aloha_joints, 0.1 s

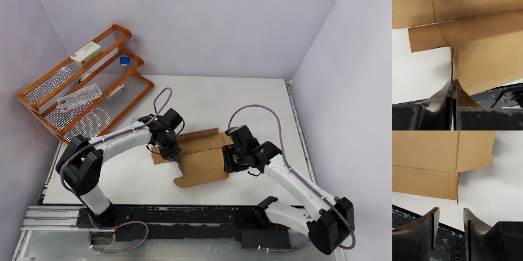R joints 34 60 47 -51 -2 18, 171 -168 115, 35 27 -90, 31 -94 -16, 32. L joints -41 95 67 -45 8 -58, 217 36 86, 12 -31 -94, 23 -91 33, 2. Camera -184 1 969, 52 -4 -85, 0 -100 5
[-0.724, 1.666, 1.173, -0.781, 0.143, -1.006, 0.02, 0.597, 1.054, 0.820, -0.883, -0.033, 0.313, 0.36]

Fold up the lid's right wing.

[-0.724, 1.666, 1.173, -0.781, 0.143, -1.006, 0.00, 0.634, 1.047, 0.801, -0.845, 0.064, 0.385, 0.35]
